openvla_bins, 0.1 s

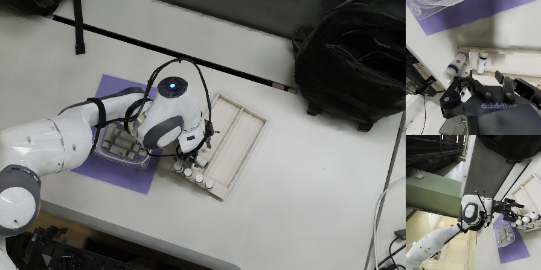R -5 61 1296, 18 50 84, 53 -77 35, 68. Camera 1334, -1 -19 -98

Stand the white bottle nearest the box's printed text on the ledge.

128 128 130 128 128 128 198
